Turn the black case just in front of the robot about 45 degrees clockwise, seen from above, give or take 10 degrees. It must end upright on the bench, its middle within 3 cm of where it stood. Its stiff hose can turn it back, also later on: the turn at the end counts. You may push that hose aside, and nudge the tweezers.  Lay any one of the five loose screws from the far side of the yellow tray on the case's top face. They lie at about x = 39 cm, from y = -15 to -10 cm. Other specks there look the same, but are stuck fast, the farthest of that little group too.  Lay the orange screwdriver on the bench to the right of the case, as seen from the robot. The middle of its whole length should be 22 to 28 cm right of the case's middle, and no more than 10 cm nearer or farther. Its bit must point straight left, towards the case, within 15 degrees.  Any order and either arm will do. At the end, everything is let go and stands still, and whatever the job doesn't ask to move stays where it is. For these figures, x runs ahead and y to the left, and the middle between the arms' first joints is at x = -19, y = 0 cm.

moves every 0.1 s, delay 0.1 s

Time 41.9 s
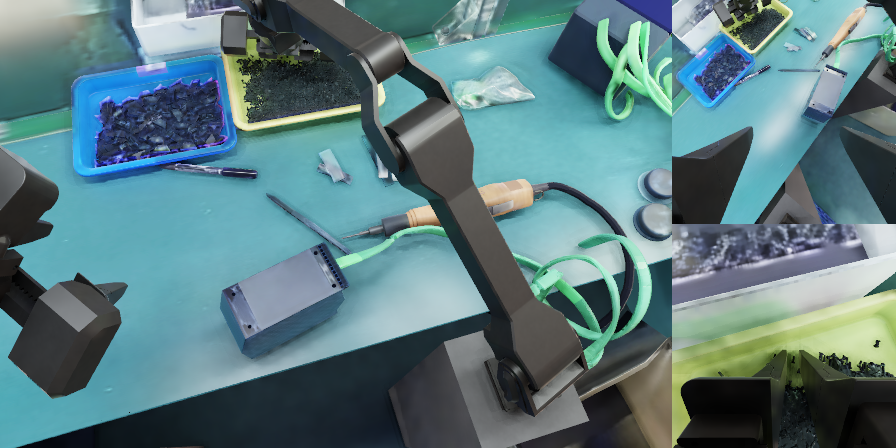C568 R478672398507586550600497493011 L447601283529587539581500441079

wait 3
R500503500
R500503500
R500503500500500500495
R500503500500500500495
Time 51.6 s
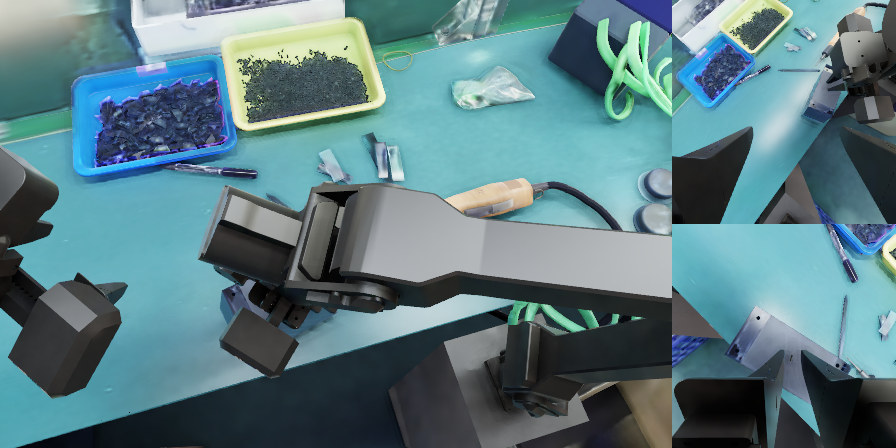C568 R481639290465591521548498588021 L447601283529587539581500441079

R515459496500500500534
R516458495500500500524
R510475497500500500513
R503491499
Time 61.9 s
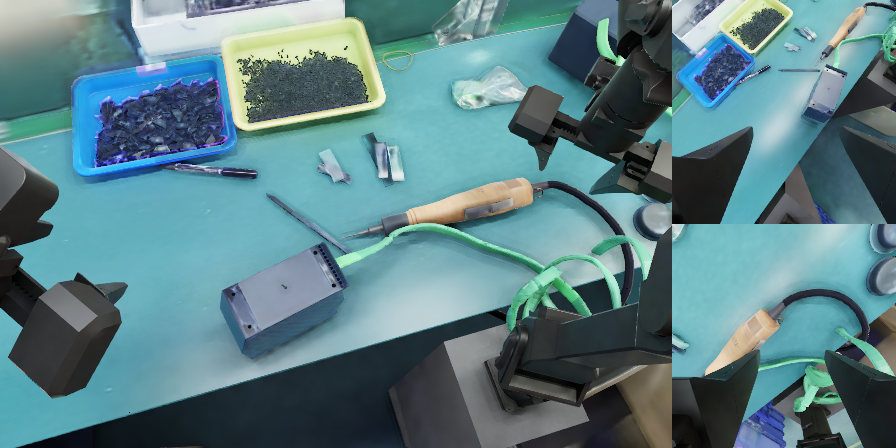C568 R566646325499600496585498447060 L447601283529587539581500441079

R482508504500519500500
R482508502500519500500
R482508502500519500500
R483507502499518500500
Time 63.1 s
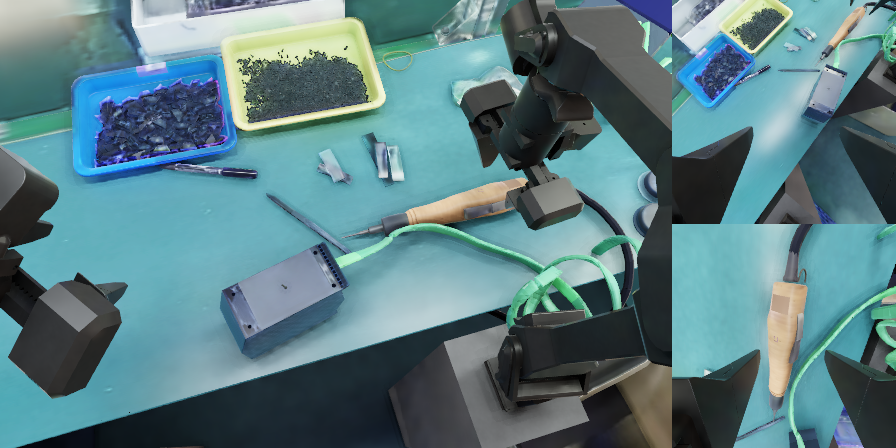C568 R548654327501600496534496406060 L447601283529587539581500441079

R495502500500505500500
R497501500500503500500
hold
hold
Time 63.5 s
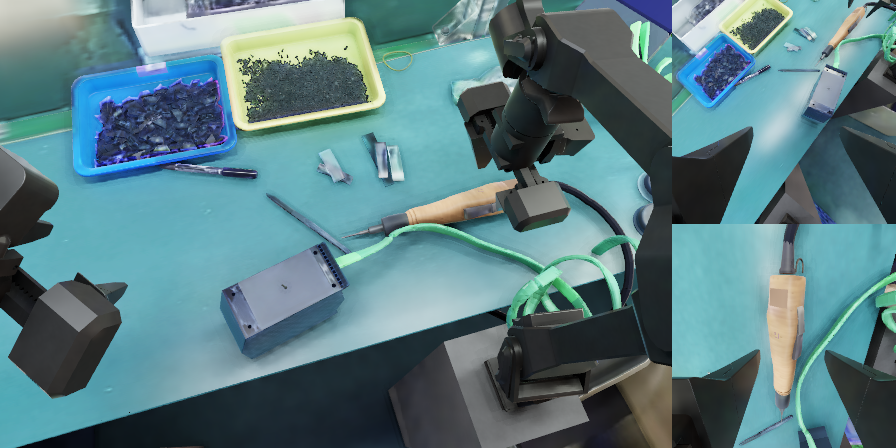C568 R546655326501600496527496404060 L447601283529587539581500441079

hold
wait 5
R499482503500500500513
R499463506500500500513
R498452507500500500518
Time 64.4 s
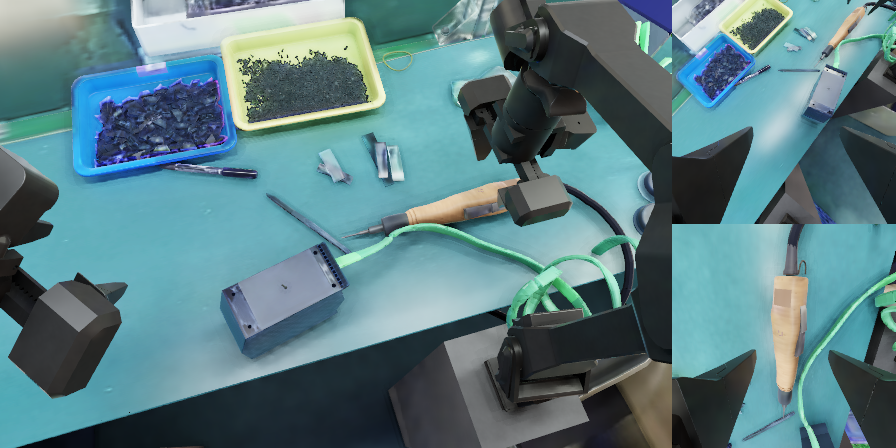C568 R546650328501600496528496404071 L447601283529587539581500441079

R498453507500501500511
R499472505501501500505
R500491501
hold
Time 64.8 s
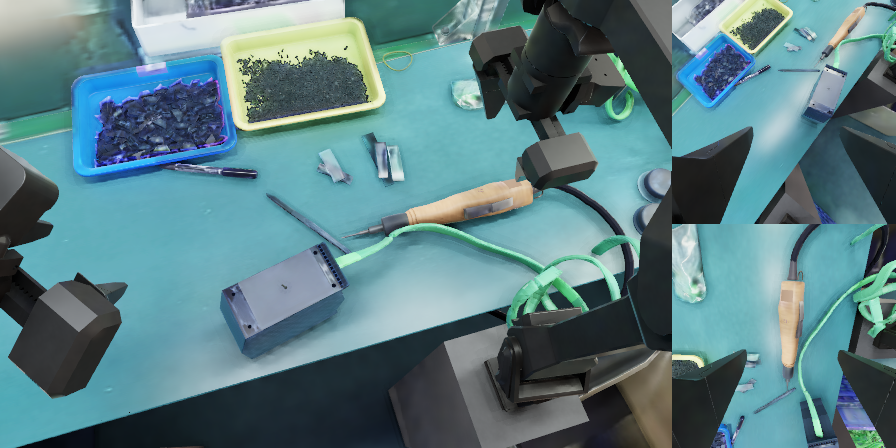C568 R545636330501600496527496404085 L447601283529587539581500441079

hold
hold
hold
hold
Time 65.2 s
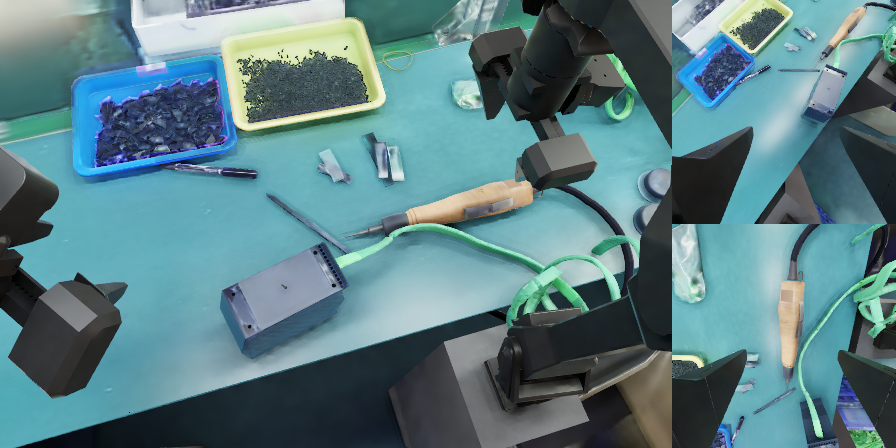C568 R545636330501600496527496404085 L447601283529587539581500441079

hold
hold
hold
hold
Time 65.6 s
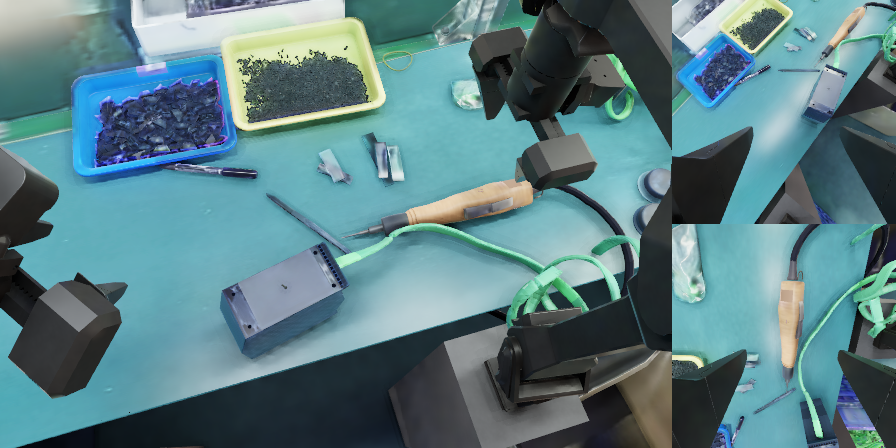C568 R545636330501600496527496404085 L447601283529587539581500441079

hold
hold
hold
hold
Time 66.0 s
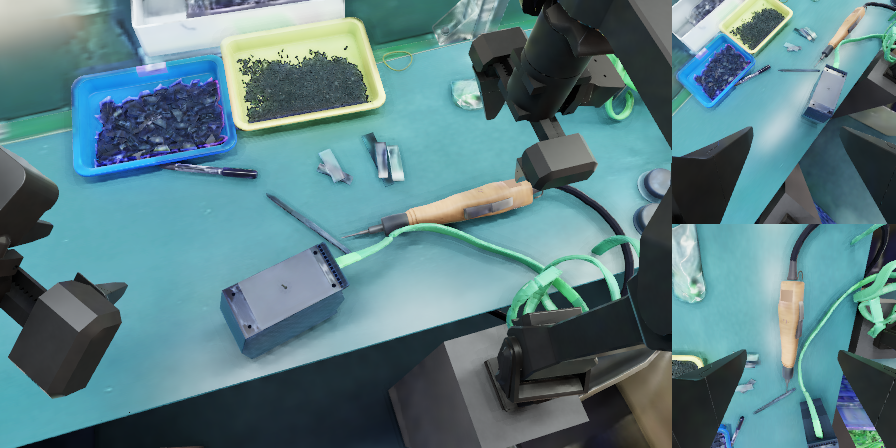C568 R545636330501600496527496404085 L447601283529587539581500441079

done
